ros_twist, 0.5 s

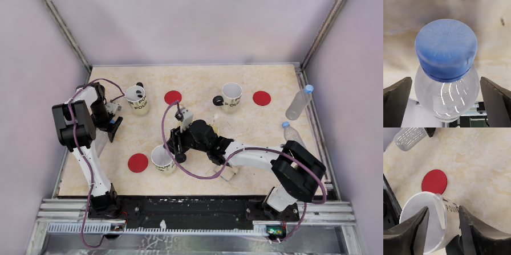R 227 87 152, 40 84 -37, 70 -54 -47, 39. L 318 413 22, -21 6 -98, -30 -96 1, 89. Camera -150 -35 966, 48 4 -88, 2 -100 -4

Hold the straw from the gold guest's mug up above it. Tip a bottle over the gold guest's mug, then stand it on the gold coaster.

right_twist: {linear: {x: -0.002, y: -0.003, z: -0.001}, angular: {x: -0.01, y: 0.01, z: 0.01}}
right_gripper: {position: 0.038}
left_twist: {linear: {x: 0.001, y: 0.000, z: -0.009}, angular: {x: 0.00, y: 0.03, z: 0.00}}
left_gripper: {position: 0.089}
